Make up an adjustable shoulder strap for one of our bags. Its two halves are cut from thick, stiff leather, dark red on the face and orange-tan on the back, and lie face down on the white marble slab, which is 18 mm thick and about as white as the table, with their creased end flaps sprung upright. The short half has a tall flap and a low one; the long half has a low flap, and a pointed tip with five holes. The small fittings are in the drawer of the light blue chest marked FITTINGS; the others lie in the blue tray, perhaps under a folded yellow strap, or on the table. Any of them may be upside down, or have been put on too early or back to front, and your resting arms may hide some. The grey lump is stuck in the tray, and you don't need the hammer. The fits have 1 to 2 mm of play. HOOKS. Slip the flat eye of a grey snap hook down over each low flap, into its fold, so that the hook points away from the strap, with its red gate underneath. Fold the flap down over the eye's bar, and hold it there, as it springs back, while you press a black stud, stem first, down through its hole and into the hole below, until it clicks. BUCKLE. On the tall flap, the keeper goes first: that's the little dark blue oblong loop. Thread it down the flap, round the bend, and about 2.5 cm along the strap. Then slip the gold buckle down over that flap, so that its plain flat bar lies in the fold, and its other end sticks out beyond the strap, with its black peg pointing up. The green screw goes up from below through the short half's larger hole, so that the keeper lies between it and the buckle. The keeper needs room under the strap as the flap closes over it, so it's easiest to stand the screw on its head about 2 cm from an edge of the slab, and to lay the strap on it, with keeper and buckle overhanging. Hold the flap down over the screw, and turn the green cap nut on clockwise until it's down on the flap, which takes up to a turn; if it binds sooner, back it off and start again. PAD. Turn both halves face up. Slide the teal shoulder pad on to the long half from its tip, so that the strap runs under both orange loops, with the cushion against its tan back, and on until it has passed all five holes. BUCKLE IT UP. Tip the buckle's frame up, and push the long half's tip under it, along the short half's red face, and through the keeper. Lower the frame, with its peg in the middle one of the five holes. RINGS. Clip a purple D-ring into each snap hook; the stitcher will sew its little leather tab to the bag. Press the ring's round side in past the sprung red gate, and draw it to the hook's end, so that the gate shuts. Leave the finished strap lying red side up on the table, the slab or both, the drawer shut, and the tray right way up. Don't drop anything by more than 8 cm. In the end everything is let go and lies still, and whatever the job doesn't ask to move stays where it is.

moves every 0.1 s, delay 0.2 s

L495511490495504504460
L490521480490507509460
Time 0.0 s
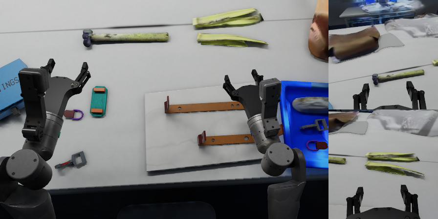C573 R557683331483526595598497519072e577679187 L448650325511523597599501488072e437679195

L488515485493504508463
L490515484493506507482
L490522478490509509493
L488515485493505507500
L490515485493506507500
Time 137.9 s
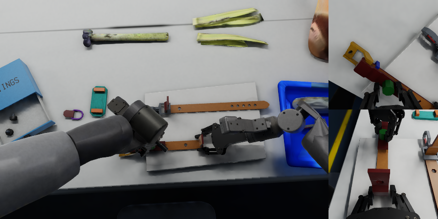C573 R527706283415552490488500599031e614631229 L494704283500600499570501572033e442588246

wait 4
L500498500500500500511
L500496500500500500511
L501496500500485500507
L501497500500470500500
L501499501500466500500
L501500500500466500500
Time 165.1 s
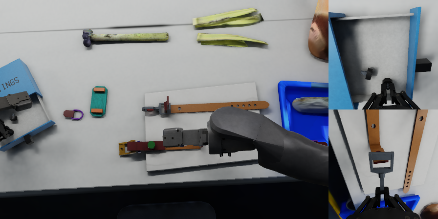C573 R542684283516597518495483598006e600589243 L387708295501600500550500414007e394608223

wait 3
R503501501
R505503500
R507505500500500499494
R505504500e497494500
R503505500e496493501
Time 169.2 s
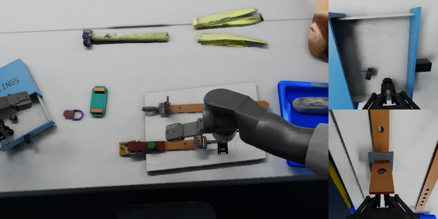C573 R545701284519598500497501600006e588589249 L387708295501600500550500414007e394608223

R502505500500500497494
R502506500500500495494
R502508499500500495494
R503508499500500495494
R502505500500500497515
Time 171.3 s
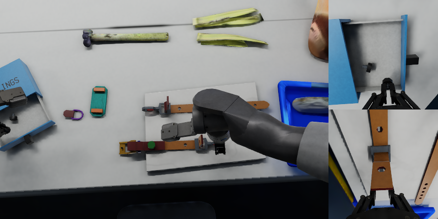C573 R543695283522598501501499600028e586587249 L391698295506600502549499413007e392604219

R492476502504509509500 L530489499504503488493
R492480502504508509500e516493488 L529489499504502488493
R491482501504509510500e516494487 L533488499504502487493
R494484503504508508500 L530490498504503488493
R494488502503509509500 L530490498504503488493
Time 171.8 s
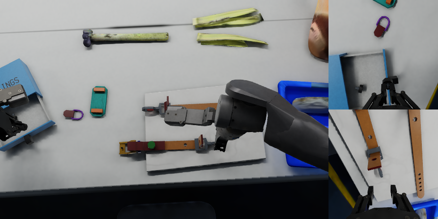C573 R539682284504600506520494598033e599586242 L408690295529595510545496411007e388604212

R492491501502510511500 L532489497505502487493
R493493500501508510500e513501490 L529491498504502489493
R493495500501508510500e510496490 L529491497504502489493
R494495503503510510500 L533489497505502487493
R495497502502509509500 L529491497505502488493
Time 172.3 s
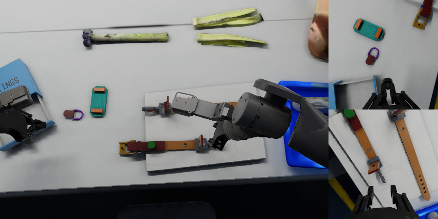C573 R535677285487599510536495593033e608589237 L423684294549586516541494409007e385606207

R493498500500508510500e509499491 L529491497505502489493
R492498501500509511500e508496490 L533489497505502487493
R496497502501508508500 L529491497504502489493
R494498501500508509500 L528492497504502489493
R492499501500508512500 L533489497505502487493
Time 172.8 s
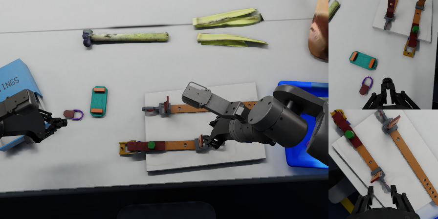C573 R531676286472595515552501586033e613589232 L439678294567571523537495407007e384608203

R494500501499507510500 L529491496505502489493
R494500500498508510500e507502492 L529492496505502489493
R492499501499509512500e508504491 L533490497505501487493
R496500501499508510500 L529492496504501489493
R494501500498507510500 L530492495505502489493
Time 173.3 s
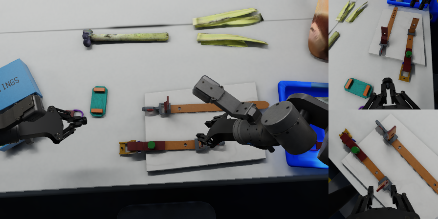C573 R527675287457588519562513577033e618593229 L454672294581552527533498406007e383610202

R492501501498507512500 L534489496506502487493
R494500501498507510500 L531491496504502489493
R494500500497507510500 L530492496504501489493
R492498501497507512500 L534489497506501487493
R494499500497506511500 L531492495505502489493
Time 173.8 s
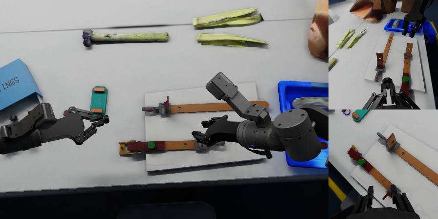C573 R524675288444580523568528568033e622597225 L469666293590532530531501405007e384613204

R494498500496506511500 L531492495505501489493e505516508
R492496500496507513500 L533489496505501487493e507519509
R494496501497506511500 L531491495504501488493
R494496501496505511500 L530492497505501488493
R492493502495506512500 L533490496506501487493
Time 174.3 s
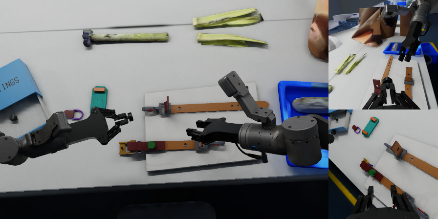C573 R521673289432568526568546558033e625601222 L484660293595508531531505405007e386619208

R495494502496505510500 L530492496504501489493
R493492502495505513500e503511495 L515497498502500495493
R491490503493507516500e503514496 L504500500
R491491503492507517500
R491491502493506517500
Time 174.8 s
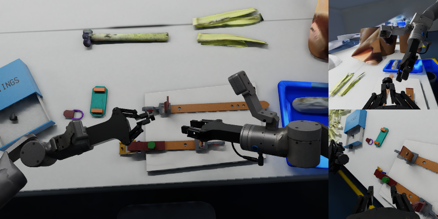C573 R516669289421554527560565547033e626604220 L496656292595491531531507405007e390625214

R492491502492505517500
R491490502492504518500
R491490503492504517500
R490491502491503517500
R491491502492502516500e497517503
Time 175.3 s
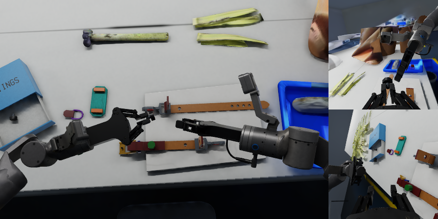C573 R512663290410532529540587530033e626610220 L496656292595491531531508405007e390625214

R493493503493502513500e498518502
R494495502494501511500
R496497500496500506500
R496497500497500506500
R495494502496501508500
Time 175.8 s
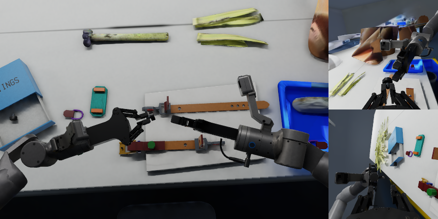C573 R508659291405514529519597517033e625616221 L496656292595491531531508405007e390625214

R494495502495501509500e497516500
R495494502496500509500e498517499
R497498500497500506500
hold
hold
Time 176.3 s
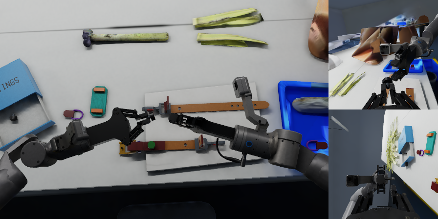C573 R506657291404504529507599511033e624620222 L496656292595491531531508405007e390625214

R500498501
R500498501
hold
hold
hold
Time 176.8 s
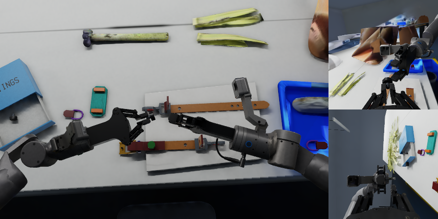C573 R506657291404503529506599510033e623621222 L496656292595491531531508405007e390625214

R492499502
R486498503499501500500
R485498502
R488498502e496513501
R491499503e496515499
R493501502
R495502501
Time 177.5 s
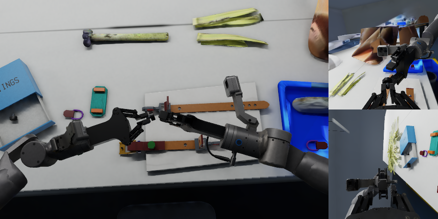C573 R500656293405503530506599509033e621624224 L496656292595491531531508405007e390625214

R495501502
R495501503e497512499
R493500503e496514498
R495501501
R498501500500500500475
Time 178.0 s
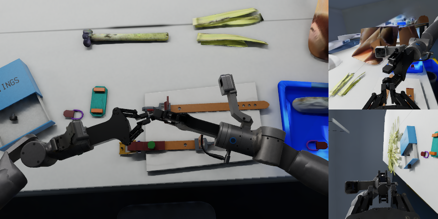C573 R497656294405503530506599509033e620628224 L496656292595491531531508405007e390625214

R500502500500500500475
R500501500500500500484
R500500500500500500491
R500500500500500500491
R500500500500500500491
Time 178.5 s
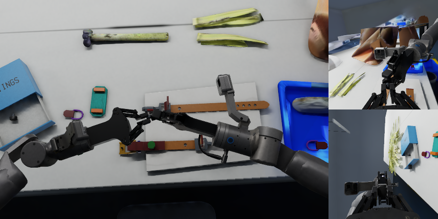C573 R496656294405503530505599509019e619630224 L496656292595491531531508405007e390625214

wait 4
L500501501500500500514
L500501501500500500514
L500500500500500500512
hold
hold
